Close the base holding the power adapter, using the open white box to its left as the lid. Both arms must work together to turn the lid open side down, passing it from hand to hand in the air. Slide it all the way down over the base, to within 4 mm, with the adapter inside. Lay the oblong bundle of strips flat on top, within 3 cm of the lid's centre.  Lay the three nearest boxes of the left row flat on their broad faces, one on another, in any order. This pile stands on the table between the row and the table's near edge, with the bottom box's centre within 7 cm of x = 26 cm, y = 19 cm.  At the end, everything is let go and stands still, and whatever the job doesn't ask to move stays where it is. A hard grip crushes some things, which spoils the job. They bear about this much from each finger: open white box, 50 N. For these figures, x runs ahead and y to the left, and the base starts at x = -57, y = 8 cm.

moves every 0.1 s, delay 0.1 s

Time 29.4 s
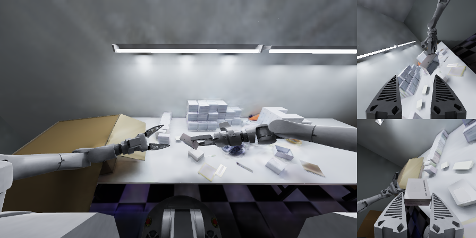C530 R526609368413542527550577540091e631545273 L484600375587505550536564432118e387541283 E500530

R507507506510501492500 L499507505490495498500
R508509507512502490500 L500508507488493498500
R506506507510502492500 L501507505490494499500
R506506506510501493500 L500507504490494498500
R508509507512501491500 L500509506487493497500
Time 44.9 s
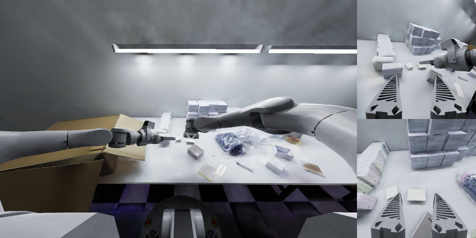C530 R528642422510577563599500484108e584546319 L482621392553557563585471455118e386527285 E500530

hold
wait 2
R500507500
R500512500
R500517499
R500517499
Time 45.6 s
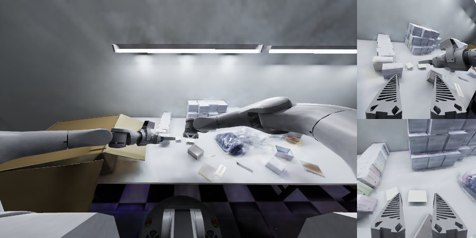C530 R528645422510577563599500484108e583547320 L482621392553557563585471455118e386527285 E500530

R500516500e492501502
R500510500e494495503
R498503505
R499503508
R501508506
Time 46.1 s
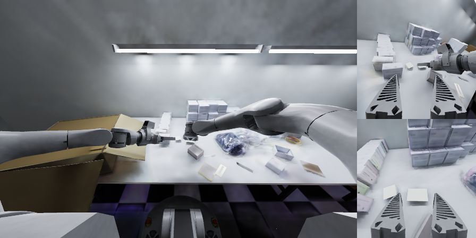C530 R528650424510577564599500484108e580548320 L482621392553557563585471455118e386527285 E500530

R501511503
R500509501
R500508500e493498502
R500508501e492497503
R499502506
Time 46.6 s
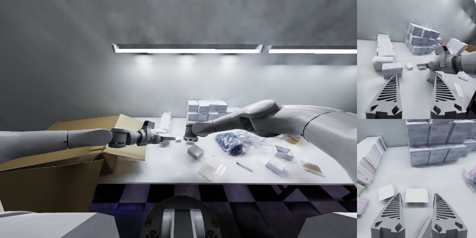C530 R529654425510577563599500484108e578549320 L482621392553557563585471455118e386527285 E500530

R499502506
R500505503
R500507500
R500507500
R500507501
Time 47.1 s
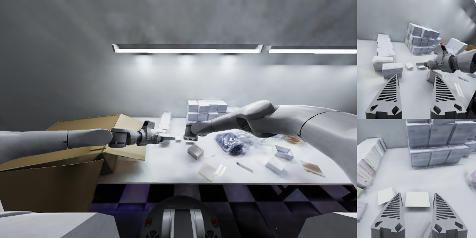C530 R529655428510577564599500484108e576550320 L482621392553557563585471455118e386527285 E500530

R500507500
R500507500
R500507500e494500501
R500507500e493499501
R498502503
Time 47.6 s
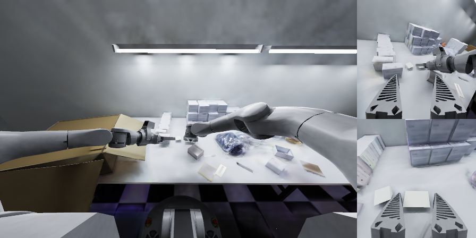C530 R529658428510577563599500484108e574551320 L482621392553557563585471455118e386527285 E500530

R498501505
R500504502
R500505499499500500495
R500504498499500500495
R499503498500500500492
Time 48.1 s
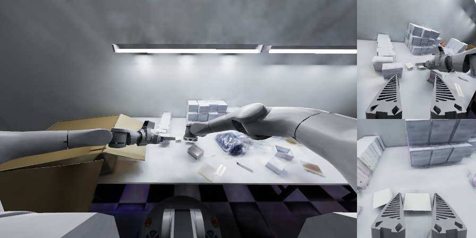C530 R529658430511577563599500484102e572551320 L482621392553557563585471455118e386527285 E500530

R499503497500500500492
R499503498499500500492
R501501499500500499492
R500501499500500500492
R499501499500500500492
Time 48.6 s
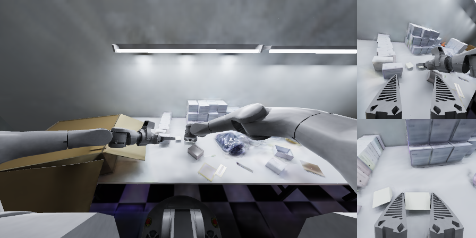C530 R529658429511577563599500484085e572551320 L482621392553557563585471455118e386527285 E500530

R501500501500500500492
R501500501500500500492
R500500500500500500495
R500500500500500500495
R500500500500500500506
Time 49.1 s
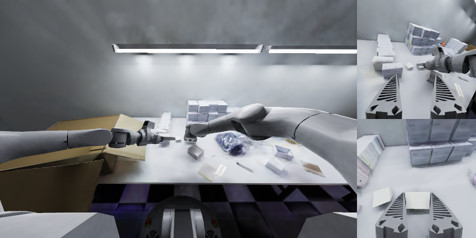C530 R529658429511577563599500483084e572551320 L482621392553557563585471455118e386527285 E500530

hold
hold
hold
R500490500
R500480500
R500464503
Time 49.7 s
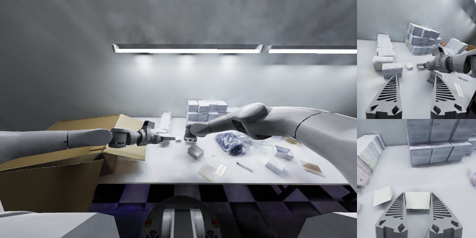C530 R529656428511577563599499484084e574549320 L482621392553557563585471455118e386527285 E500530

R499455504
R500465499
R502481492
R504490489
R505491489
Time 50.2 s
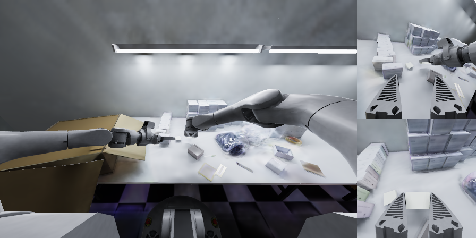C530 R529644425510577563599500484084e580540322 L482621392553557563585471455118e386527285 E500530

R506491489
R505491489
R505491489e507483501
R505493492e504483502
R501493492
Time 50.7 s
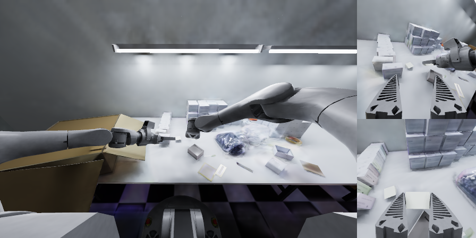C530 R532642419511577563599499484084e585535322 L482621392553557563585471455118e386527285 E500530

R501496489
R505499486
R505498488e504487500
R505498488e502485501
R502496488
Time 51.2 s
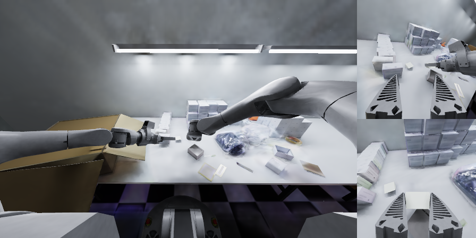C530 R533642412511577563599499484084e587530322 L482621392553557563585471455118e386527285 E500530

R501497487
R504498489
R505498490e499488501
R505499489e498485502
R501497488
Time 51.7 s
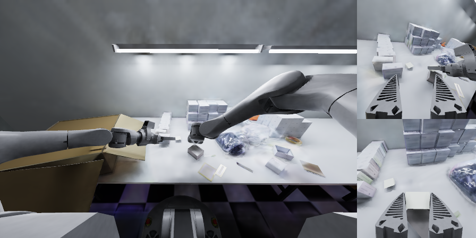C530 R535642405511577563599500483084e588526321 L482621392553557563585471455119e386527285 E500530

R501497488
R504499488
R504499491e497489501
R504499492e494487502
R500497493
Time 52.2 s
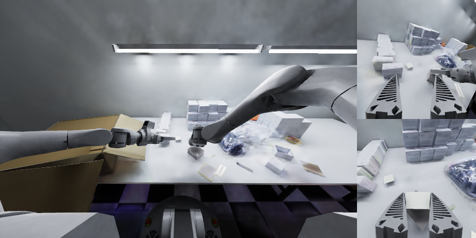C530 R536642399511577563599500484084e588522322 L482621392553557563585471455119e386527285 E500530

R501497493
R503499493
R503499496e494492502
R502501500e492493503
R499502502
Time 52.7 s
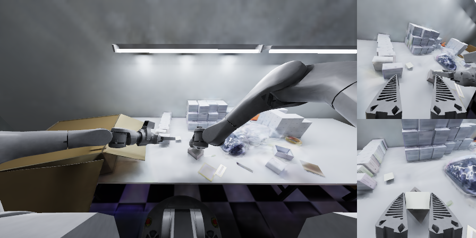C530 R536643396510577563599500484084e587520322 L482621392553557563585471455119e386527285 E500530

R500503502
R502505501
R502506500
R502506500
R501505500
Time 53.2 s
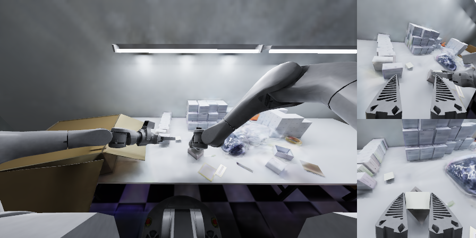C530 R536644396510577563599500484083e586521322 L482621392553557563585471455119e386527285 E500530

R501505501
R501505501
R501505501
R501505501
R501505501
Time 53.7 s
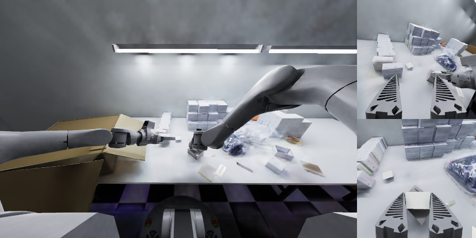C530 R536647396511577563599500483083e585522323 L482621392553557563585471455119e386527285 E500530

R501503501
hold
Re496498501
Re496498501
hold
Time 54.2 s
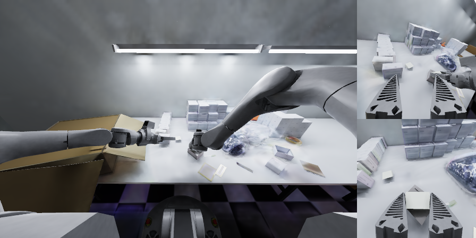C530 R536647396511577563599500484083e585523323 L482621392553557563585471455119e386527285 E500530

hold
hold
R501501500500500500526
R501501500500500500526
R501500500500500500516
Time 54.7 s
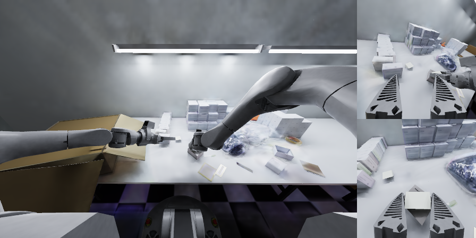C530 R536648396510577563599500484107e584522323 L482621392553557563585471455119e386527285 E500530

hold
hold
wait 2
R500496499502500499500 L496503504500497502500
R499493497504500499500 L493506509500495504500
R498490496505500499500 L494507510500494504500
